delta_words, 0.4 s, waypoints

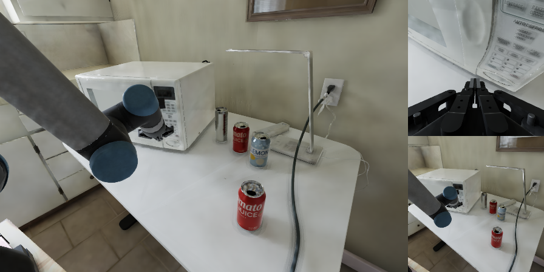R -189 349 610, -11 75 66, 99 1 16, 1. Camera 455, -2 50 87, 100 5 0

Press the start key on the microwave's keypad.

R right 9 down 11 away 13 tipaway 0 close 1
